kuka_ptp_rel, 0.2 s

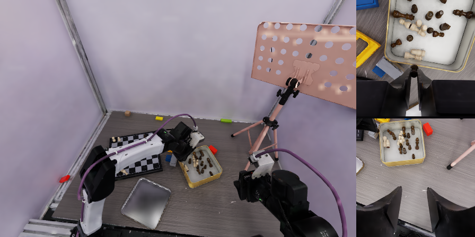R joints 18 35 59 -55 -2 -1, 183 -239 266, 80 29 -52, 34 -94 0, 45. L joints -43 114 96 -39 5 8, 347 -32 122, 34 -45 -83, -79 -61 0, 11. Camera -89 -22 828, 71 5 -71, 9 -100 3

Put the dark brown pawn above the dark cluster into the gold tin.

R: GRIP(45.2)
L: PTP_REL {A1 -1.91, A2 2.83, A3 3.72, A4 -1.00, A5 0.83, A6 0.83}
L: GRIP(0.0)
